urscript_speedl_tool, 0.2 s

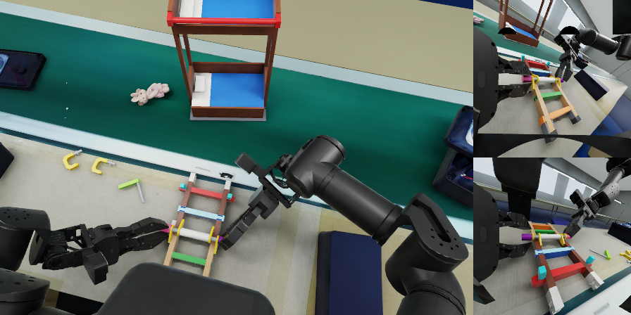R -28 842 126, -66 46 -60, 12 84 53, 37. L -194 839 153, 80 50 34, -13 69 -71, 22. Camera 881, 0 92 39, 100 0 0

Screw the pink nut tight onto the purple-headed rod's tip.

speedl(in_tool([-0.022, -0.006, -0.007, -0.01, 0.03, 0.00]), a=5) # right
rq_move(166) # right
speedl(in_tool([-0.003, 0.000, 0.000, 0.00, 0.00, 0.00]), a=5) # left
rq_move(255) # left
